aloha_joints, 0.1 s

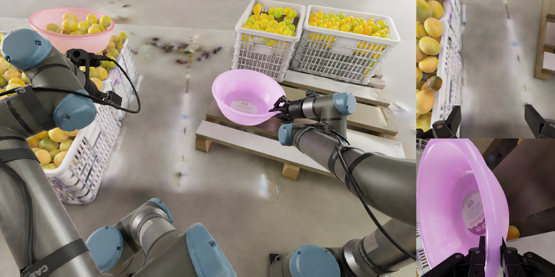R joints -84 -96 -119 -15 119 61, 591 -248 249, 51 52 -68, -49 -48 -73, 20. L joints -45 -53 -109 -86 72 40, 372 366 434, 49 1 -87, 1 -100 0, 88. Camera -117 5 911, 63 3 -78, 8 -100 2
[-0.790, -0.930, -1.903, -1.501, 1.256, 0.699, 1.00, -1.462, -1.681, -2.079, -0.254, 2.074, 1.069, 0.22]

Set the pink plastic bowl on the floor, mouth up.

[-0.790, -0.930, -1.903, -1.501, 1.256, 0.699, 1.00, -1.302, -1.644, -2.132, -0.176, 1.969, 1.201, 0.00]
